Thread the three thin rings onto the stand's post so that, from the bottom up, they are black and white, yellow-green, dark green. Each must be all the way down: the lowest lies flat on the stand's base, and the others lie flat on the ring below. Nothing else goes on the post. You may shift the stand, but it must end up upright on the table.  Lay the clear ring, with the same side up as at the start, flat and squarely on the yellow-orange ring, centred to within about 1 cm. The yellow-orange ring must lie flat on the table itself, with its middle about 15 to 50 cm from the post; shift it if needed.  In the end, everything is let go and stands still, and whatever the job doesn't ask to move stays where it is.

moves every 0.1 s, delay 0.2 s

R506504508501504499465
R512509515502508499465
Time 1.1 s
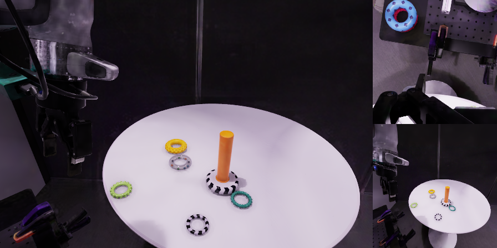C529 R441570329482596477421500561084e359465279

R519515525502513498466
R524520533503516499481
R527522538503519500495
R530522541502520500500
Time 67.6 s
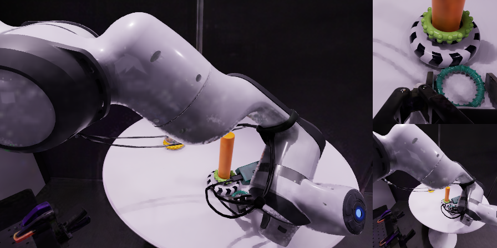C529 R539631368470564571592499540065e461519312

R498500500
R498500500
R498500500
R498500500
R500490497
R502479494
R504456491
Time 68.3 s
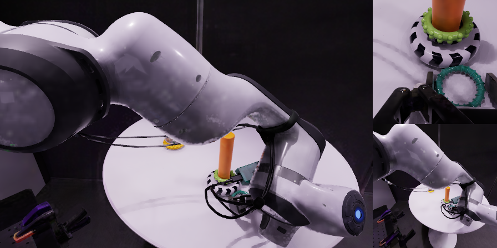C529 R538631369470564571592499540065e461518312

R506435489
R504418489
R501410489
R495411491497499503490
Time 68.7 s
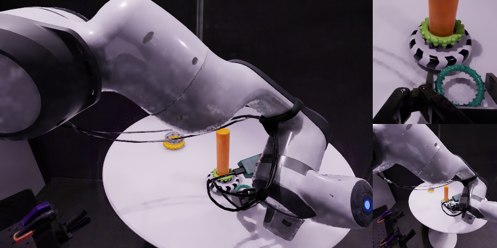C529 R541618368472563572592496540065e458512311

R491415494497499503490
R485421502496499503490
R480425508495499503490
R475442517495499503490
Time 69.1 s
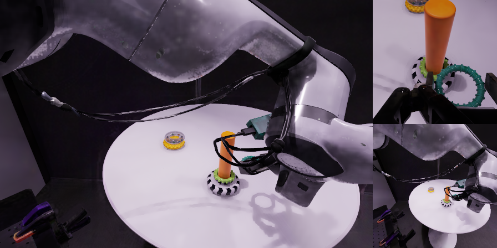C529 R542591369472561574592495539065e452498310

R472458524495498503490
R472473526494498503490
R478485519495499502490
R483495515495500502490
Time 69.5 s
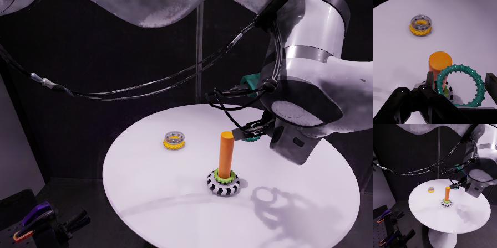C529 R535575376471561574592496540065e446489311

R487501512495501501490
R490503510496501501490
R492502510496501501490
R494500509496501501490
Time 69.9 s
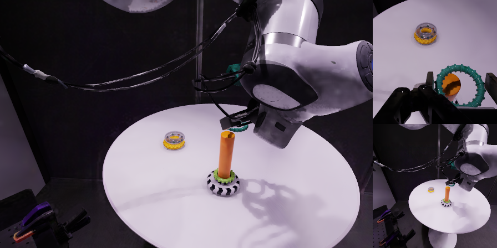C529 R530575382470562572591497541065e442485313

R496498508497501501490
R498498505497501501490
R499500504497501501490
R500501503497502501490
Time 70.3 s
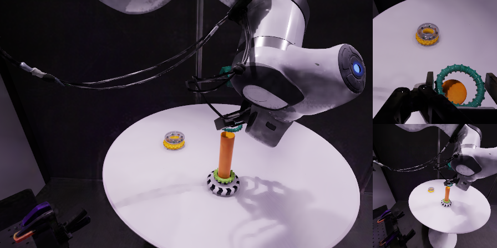C529 R528577384469563572591497541065e442485314

R501502503497502501490
R501500502
R502497502
R503495501
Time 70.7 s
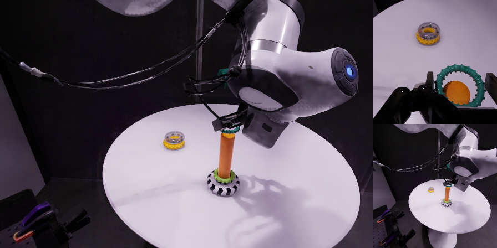C529 R527579385469563571591498541065e442485315

R504494501
R504494501
R504494501
R504494501
R503496500
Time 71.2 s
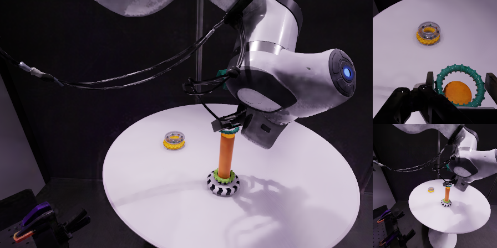C529 R527579385469563571591499540065e441484315

R503498499
R503501498
R503502498
R502502499
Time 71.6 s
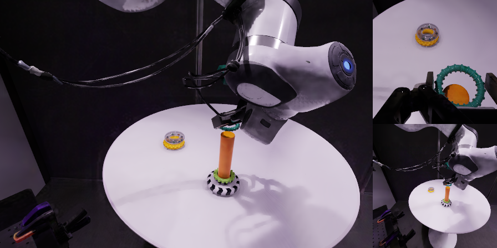C529 R527577386470564571592499539065e441484315

R501502499
R501502500
R501502500
R500503499
R500503499
R500503499
hold
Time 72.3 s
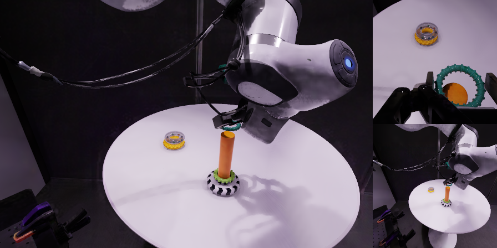C529 R527577385470564571592499539065e441484315

hold
hold
hold
hold
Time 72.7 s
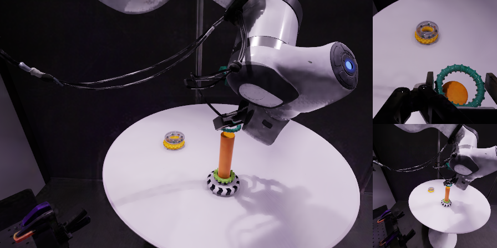C529 R528578385470564570592499540065e441485315

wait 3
R501503499
R502507498
R501511498
R500514498
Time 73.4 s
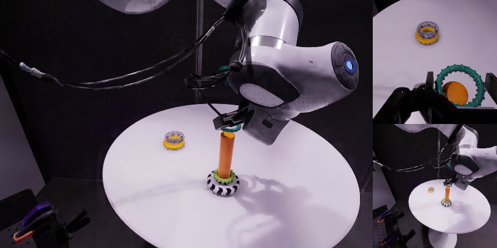C529 R528578385470564570592500540065e442485315

R500511499
R501507500
R502503500
R502501500
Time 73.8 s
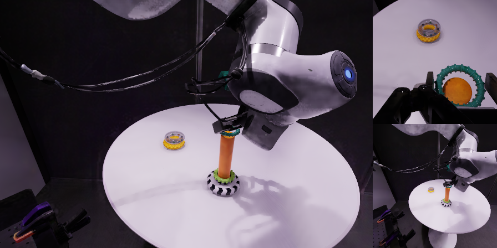C529 R527581385469564570592501540065e442486315

R502501500
R502501500
R503505500
R503509501
R502513501
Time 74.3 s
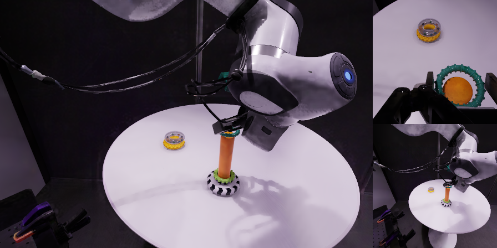C529 R527581385469564570592501540065e443486316

R502517502
R502521502
R502524503
R502529504
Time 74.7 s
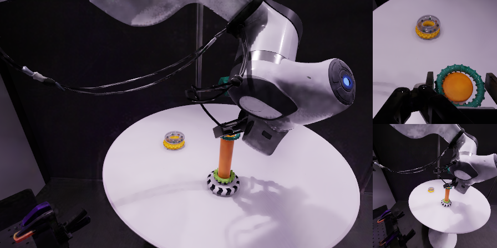C529 R528585384469565570592500540065e444488316

R503533505
R503539506
R503544506
R503539507
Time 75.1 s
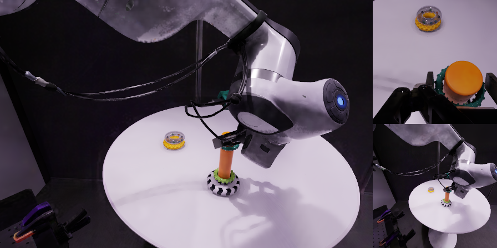C529 R527595383469565569591501541065e447491316

R504536507503501499490
R505530508503501499490
R505525508503502499490
R505520508504502500490
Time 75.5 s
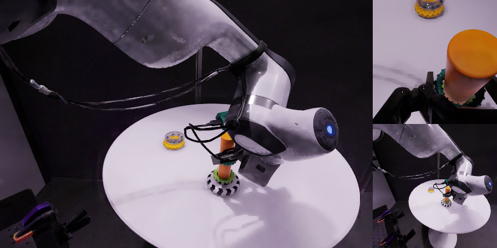C529 R527607383468566568591501542065e450497317

R505516508504503500490
R505511508504503500490
R505509508504503499490
R505507508504503499490
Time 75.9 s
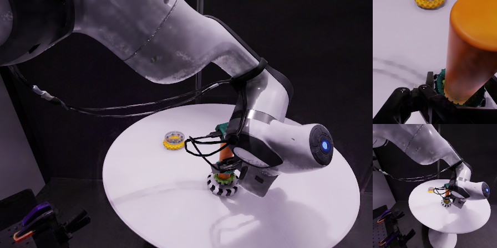C529 R527613383467566568591501542065e452500318

R505507508504503499490
R504507508504503500490
R504506508503503500490
R504506509504503500490
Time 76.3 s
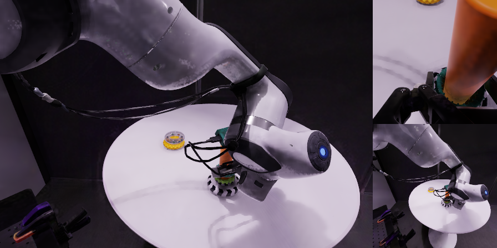C529 R527616383468566568591501542065e453502318

R504503509504503499519
R504501509504503499519
R504499508504503499519
R504498508503503500511
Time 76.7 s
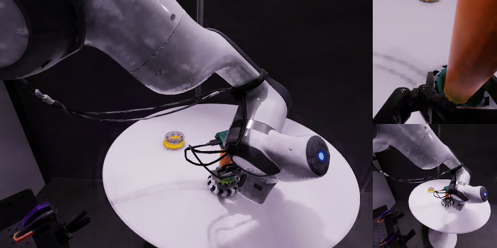C529 R527618383468566568591501542073e454503318

R504498508503503500500
R504498508503503500500
R503499506503502500500
R502500504
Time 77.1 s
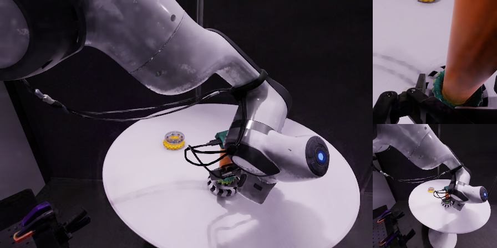C529 R528617384469565569591500541084e454503318

R501501502
hold
hold
hold
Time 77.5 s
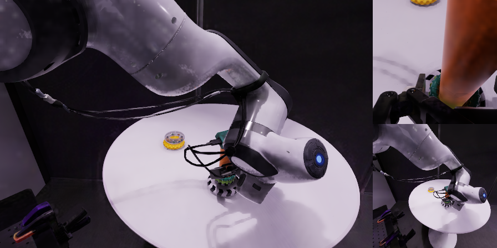C529 R528618385469564570592499540084e454504318

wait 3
R503495491
R506490484
R512479469
R516468456
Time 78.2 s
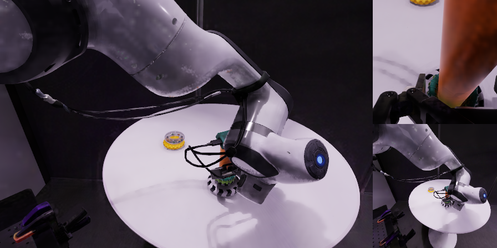C529 R529618385470564571592499540084e454504318

R514461454
R510459456498498501500
R502466467497497501500
R496474478496497501500
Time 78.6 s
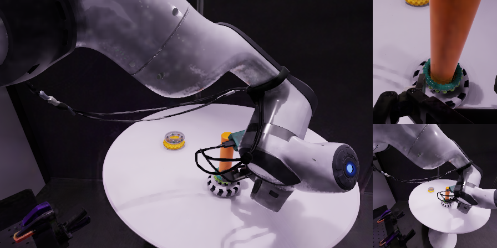C529 R536610375472562574593497537084e455503313

R491485487495496502500
R489493492494496502500
R488498493494497503500
R489499493494497503500
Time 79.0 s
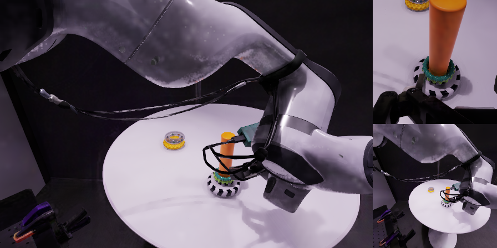C529 R538602370473561574592495538084e454500310

R489499494495497503500
R489499494495497503500
R492498495495498502500
R495497496496499501500
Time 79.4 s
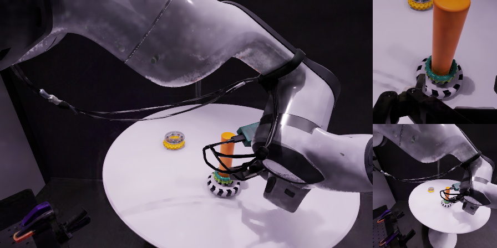C529 R537603369471562573592497539084e453500310

R497497498
R497499499
R497501499
R497502499
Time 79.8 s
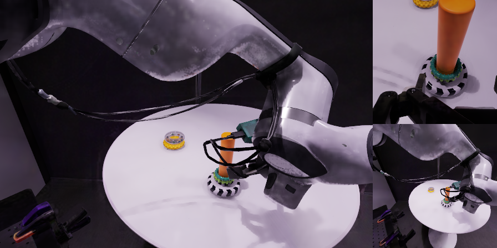C529 R536601368470564570591499540084e453499311

R498502499
hold
hold
hold
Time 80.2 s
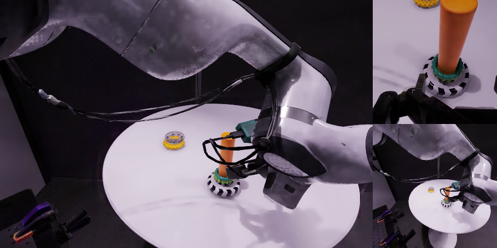C529 R536602368469564570591500540084e453499311

hold
hold
hold
hold
